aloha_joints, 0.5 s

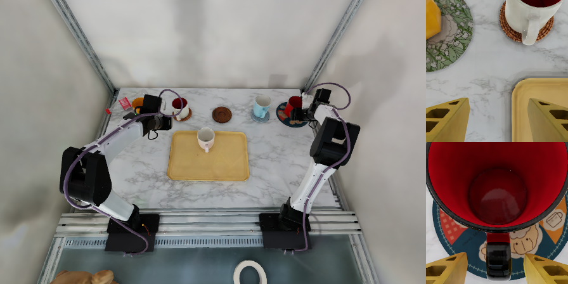R joints -20 122 91 -26 -12 -17, 508 -459 62, 56 1 -83, -1 -100 -2, 45. L joints -14 93 67 -27 -9 -10, 414 216 134, 59 -2 -80, -3 -100 0, 45. Camera -109 -6 852, 50 -1 -86, -1 -100 1
[-0.247, 1.625, 1.165, -0.477, -0.151, -0.181, 0.49, -0.341, 2.136, 1.587, -0.456, -0.215, -0.290, 0.48]

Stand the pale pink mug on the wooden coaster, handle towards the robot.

[-0.539, 1.571, 1.119, -0.498, -0.337, -0.458, 0.50, -0.327, 1.941, 1.622, -0.673, -0.180, -0.162, 0.50]
